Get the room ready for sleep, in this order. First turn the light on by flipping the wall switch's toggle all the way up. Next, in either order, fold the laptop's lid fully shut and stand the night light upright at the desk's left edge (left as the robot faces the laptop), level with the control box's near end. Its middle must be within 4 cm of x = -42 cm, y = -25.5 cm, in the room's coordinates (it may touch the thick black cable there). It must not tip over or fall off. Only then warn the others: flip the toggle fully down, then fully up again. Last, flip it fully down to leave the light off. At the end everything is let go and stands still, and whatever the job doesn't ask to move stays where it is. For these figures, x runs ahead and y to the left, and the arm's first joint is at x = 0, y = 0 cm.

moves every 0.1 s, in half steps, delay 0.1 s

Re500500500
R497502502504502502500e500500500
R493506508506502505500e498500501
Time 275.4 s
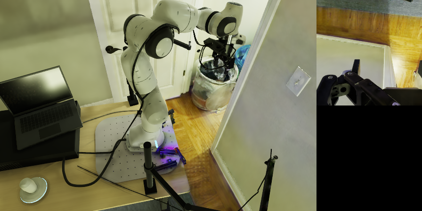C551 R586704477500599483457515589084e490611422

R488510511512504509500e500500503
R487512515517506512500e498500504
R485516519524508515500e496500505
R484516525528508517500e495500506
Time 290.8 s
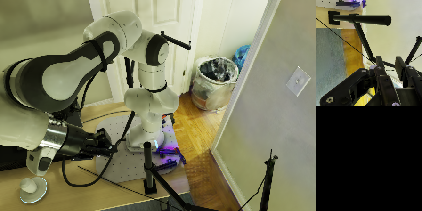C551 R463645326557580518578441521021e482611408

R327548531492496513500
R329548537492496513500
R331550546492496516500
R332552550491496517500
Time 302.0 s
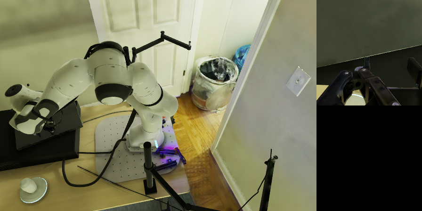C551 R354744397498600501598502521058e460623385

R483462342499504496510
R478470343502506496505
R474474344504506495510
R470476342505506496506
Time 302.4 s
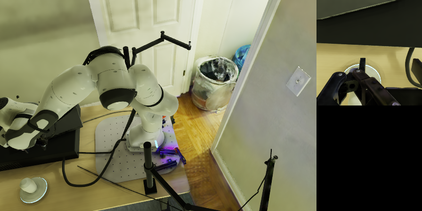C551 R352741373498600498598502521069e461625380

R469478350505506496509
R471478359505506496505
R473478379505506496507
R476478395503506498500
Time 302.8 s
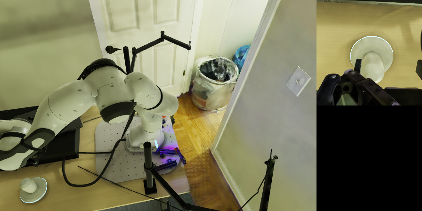C551 R349740353499600499598502521080e460630373

R479476420503506498500
R484476439503506498500
R489476463502506496500
R493474478502506496500
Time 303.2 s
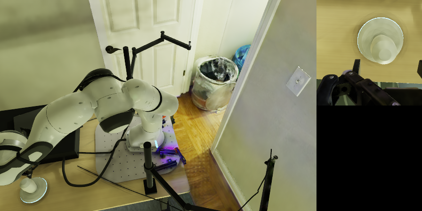C551 R347741340498600500598502522083e458636367

R498474487502506496500
R500474490500506497500
R503474490499506496500
R504474489499506496500
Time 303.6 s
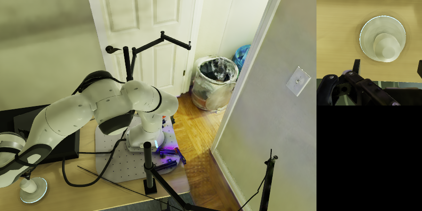C551 R345741338498600500598502521083e457637366

R503476490
R502482496
R503490500
R504496505
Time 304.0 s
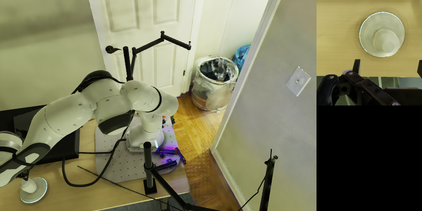C551 R345738336500600499598500519083e457637366

R504498505
R504500505
R504500505
R502500503
R502500503
R502500503
R502500503
R504500502
hold
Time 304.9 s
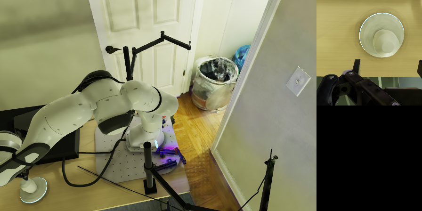C551 R345738337500600500598500519083e457637366

hold
hold
hold
hold
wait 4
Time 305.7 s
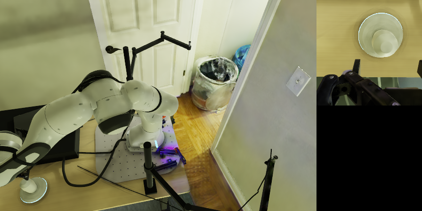C551 R346738337500600500598500519083e457637366

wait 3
R498518507
R500536513
R499564516
R497586512
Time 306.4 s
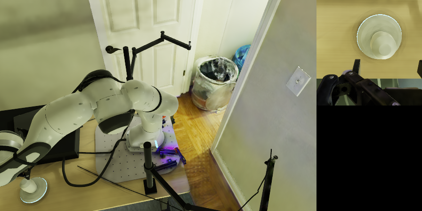C551 R347739338501600500598499518083e457637366

R495596504
R489600498
R482590496
R479578496
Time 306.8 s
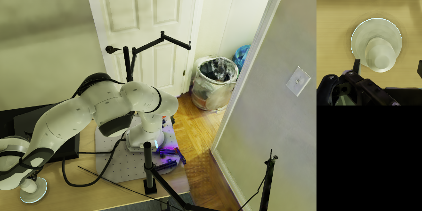C551 R349750340501600501598499518083e456639364

R479564496
R479554496
R479540496
R479530496
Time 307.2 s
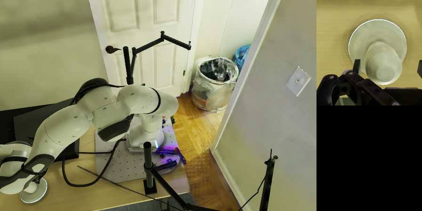C551 R349758340501600502598499518083e455642362

R481522495
R480518493
R482516496
R485512497
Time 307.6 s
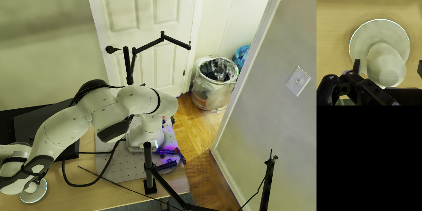C551 R348760340500600500598500518083e454643362

R489506496501498502460
R494502495501500502460
R498498494500500500460
R500498497500500500460
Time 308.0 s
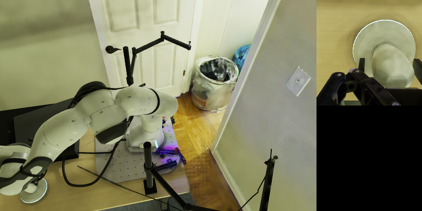C551 R346761340500600500598500519066e452645361

R503498500500500500460
R504498502500500500460
R504498502500500500460
R504498502500500500460
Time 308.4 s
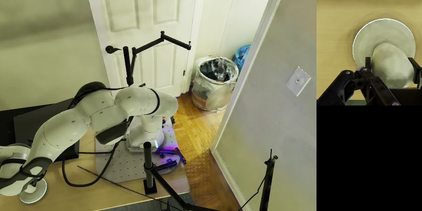C551 R346761339500600500598500519054e452645361

R504498502
R504498502
R504498502
R504498502
R506476498
R507454492
R510440490
R512428489
R514440492
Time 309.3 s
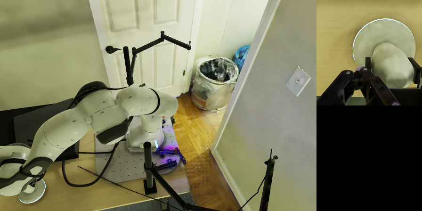C551 R345759338498600500598502520054e453644361

R514454499
R512468503502504496490
R513478508504504495490
R513480508504504495490
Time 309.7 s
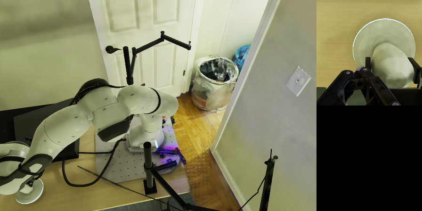C551 R346755337498600498598502521054e455642362

R510480507505504496490
R508480504
R504484499
R503490498
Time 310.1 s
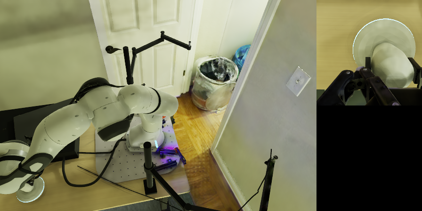C551 R347753338500600500598500519054e455642362

hold
hold
R498504501
R498504501
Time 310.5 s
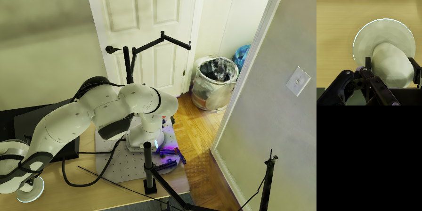C551 R347752337500600500598500519054e456641363

R498504501
R498504501
R498504501
R498504501
R498504501
R498504501
R523504497
R546504495500502500490
R587502489500504500490
R621496483498506501490
R647490478497508502490
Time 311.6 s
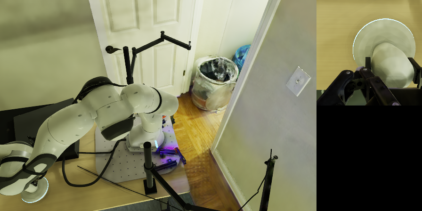C551 R353754337501600502598498518054e459639362

R664486478494508502490
R672486482492508503490
R673486484491508502490
R666490487491508502490
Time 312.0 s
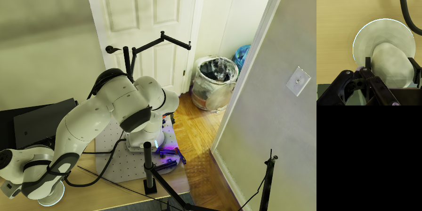C551 R372754333500600505599499515054e471632364

R656492487490508500490
R616504490488506501490
R580514492488506501490
R538524497488504501490
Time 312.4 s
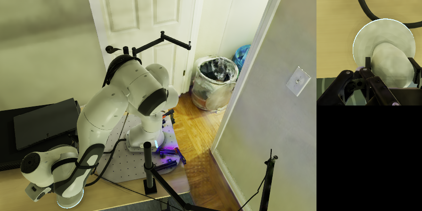C551 R397755331501600505599499512054e483623372

R510530500491504502490
R495526494490504503490
R487524490491502504490
R482514489491500504490
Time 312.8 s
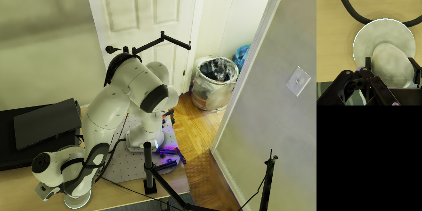C551 R402760332502600504599498510054e484622374

R480508490494500505490
R478502491494500505490
R480500490494498505490
R480500490494498505531
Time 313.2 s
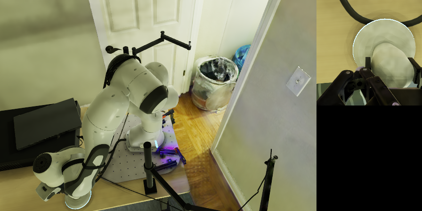C551 R403761332502600503600498510054e483623373

R480500490494498505531
R482500493495500504531
R488502497498500501523
R493502498500500500514
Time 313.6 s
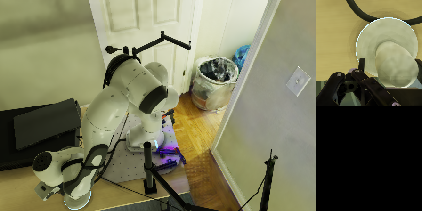C551 R401761331500600500600500510075e483623373

R498502497500500500505
hold
hold
hold
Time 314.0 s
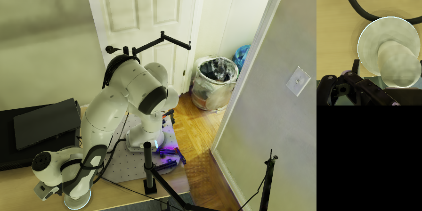C551 R400761331500600500599500510084e482623373

hold
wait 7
R503476500
R504452502
R507410502
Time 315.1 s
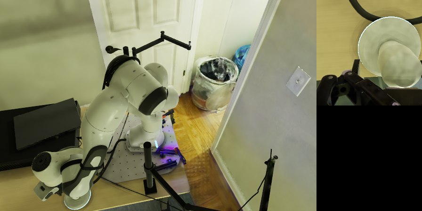C551 R399761331499600500599501510084e483623373

R518376501
R534362495497500492500
R547364489495500486500
R581376468495492474500
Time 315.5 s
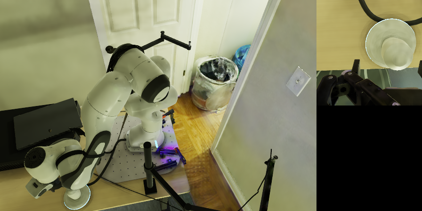C551 R397745331495600504599505512084e484618383

R610382449497486462500
R629378432499480456500
R631370428503478455500
R628364430508478458500
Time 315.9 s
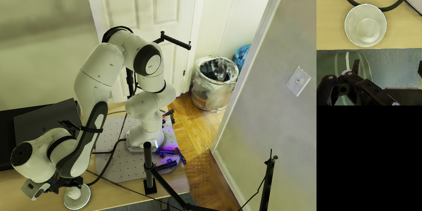C551 R409730325509600503598491518084e478613402

R628364430511478459500
R624364438514482462500
R617366446518484464500
R614368456521488464500
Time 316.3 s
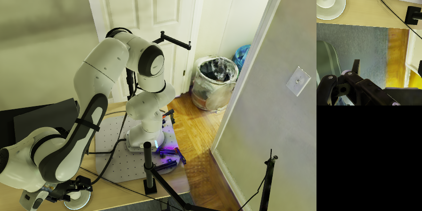C551 R429709314533594506590467527084e479613400

R614368461522492463500
R611370471523494460500
R610368479523496457500
R612368488525498453500
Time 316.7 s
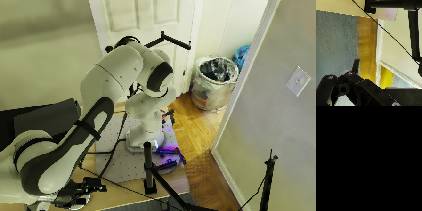C551 R452686306555582515577443529084e487616387

R615366493526502452500
R621368501528504451500
R625370505530504450500
R632374515528502451500
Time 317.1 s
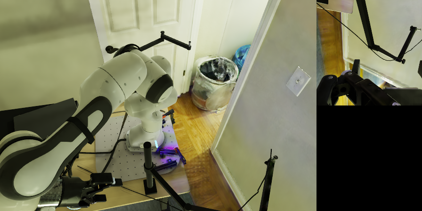C551 R471666304576562522557422523084e487619380

R635378523528502451500
R643382532526502455500
R654382544526502455500
R666388560524502459500
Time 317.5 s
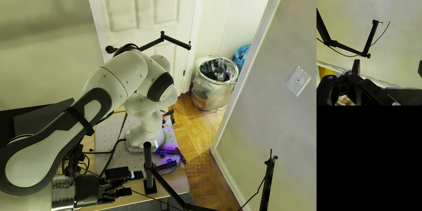C551 R490649304588540527537408516084e487618382

R671394569523502460500
R677408577520504467500
R678418585518502471500
R681436596517500477500e436492657
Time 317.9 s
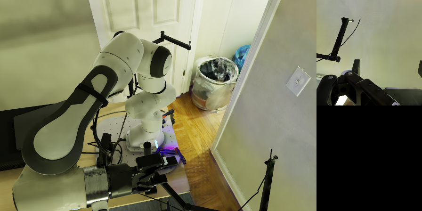C551 R514634309593524528522403511084e484613398

R680450601515496481500e449500637
R679472603516494485500
R674490599516494488500
R669506600516494491500
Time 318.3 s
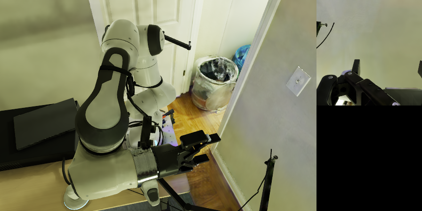C551 R538626319594516532513401510084e478612414

R666514600515494493500
R663524605514492495500
R660530607514492495500
R654540609512494496500
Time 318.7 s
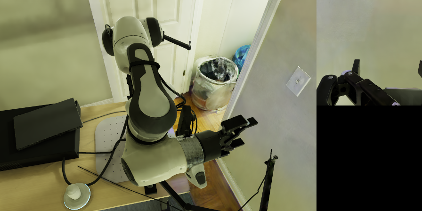C551 R568626333592509538507401508084e477612422

R648546611510496497500e494506542
R641556616509498498500e496508544
R635562618506500498500
R627570624506502498491
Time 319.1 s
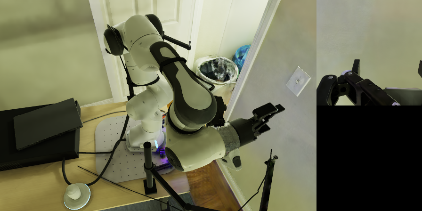C551 R592630348591506541504400504084e478613426

R620574628506504498491
R612578631504504499484
R605582634504504499490
R599586636503504500482
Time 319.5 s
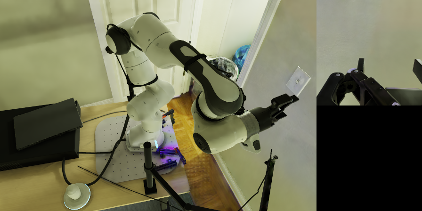C551 R613639366591503541502400502069e479613429

R594588637503504500490
R588592639503504500482
R587594637503506500490
R586600636501506502482
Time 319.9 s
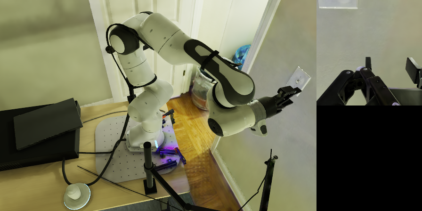C551 R627649384592501540500400501053e479613430

R586604636501506502490
R585604634500504503481
R582604631500506503490
R577594617501506504486
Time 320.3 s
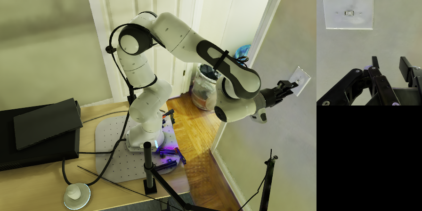C551 R640661405593499537499400500035e484612429

R574584607501506504495
R566570590
R561562577500504503500
R551550557
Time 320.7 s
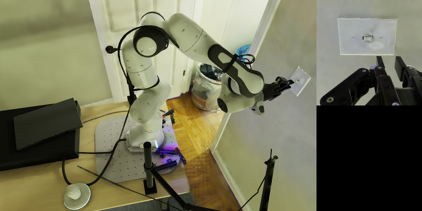C551 R649673423594499534499400500020e493611426

R541542544500504503500
R528528527
R518518517
R510510510
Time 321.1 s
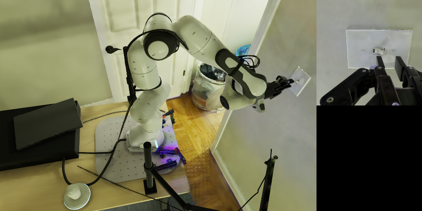C551 R655679430595499533499400500020e501611423

R505508506
R502508509
R502508509
R502506509
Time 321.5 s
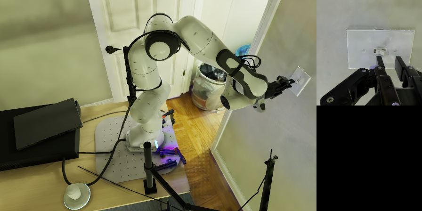C551 R656679430595499532499400500020e502612422

R502504506
hold
hold
hold
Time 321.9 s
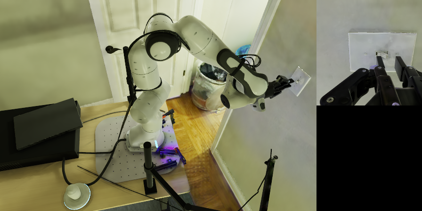C551 R656680431595500532500400501020e502612422

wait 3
R515498503e514502492
R544498514e540504480
R557500519e554508472
R551504517e549506475
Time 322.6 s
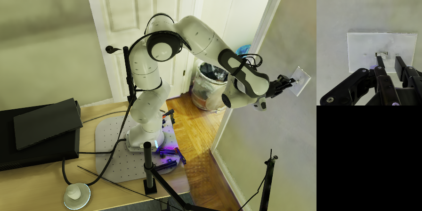C551 R658679432595500532500400501020e503612421

R536506508
R520508500
R509504498
hold
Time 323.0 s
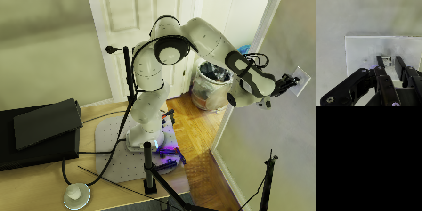C551 R664680434595500532500400500020e509612419

hold
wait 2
R499502498
R498506497
R496510495
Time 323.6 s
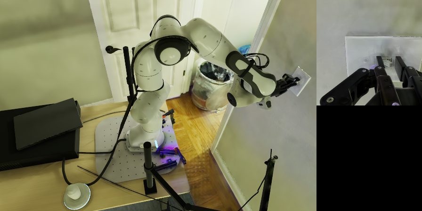C551 R664680434595500532500400500020e509612418

R495514496
R493516498
R492518499
R493518500
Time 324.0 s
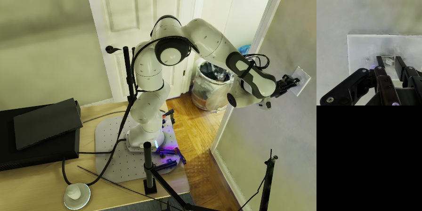C551 R664681433595501532501400501020e509613418

R490522500
R490526500
R490528500
R490532500
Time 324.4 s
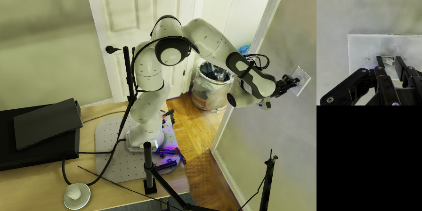C551 R664681433595501532500400501021e510613418

R490534500
R487534500
R487534500
R484530499
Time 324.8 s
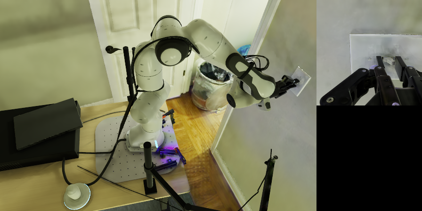C551 R664682433595501531500400501021e510613418

R484524499
R484516499
R484508499
R488500501
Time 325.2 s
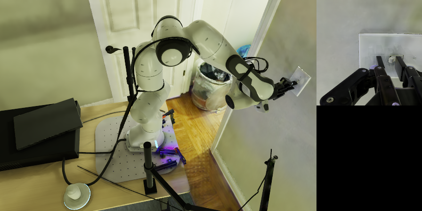C551 R663686433595502531502400501021e510613418

R491494502
R495490504
R499488506
R503486508
R506486508
R508488507
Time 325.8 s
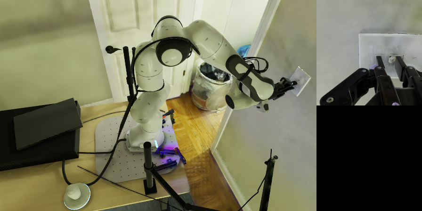C551 R663685433595502531502400501021e510613418

R508492507
R506496505
R505498504
R502500503
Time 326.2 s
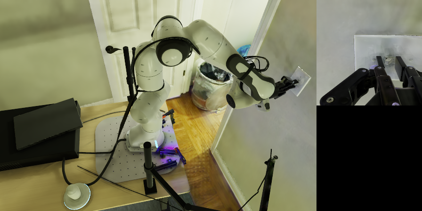C551 R664684434595501532501400501021e511613418

hold
hold
hold
hold
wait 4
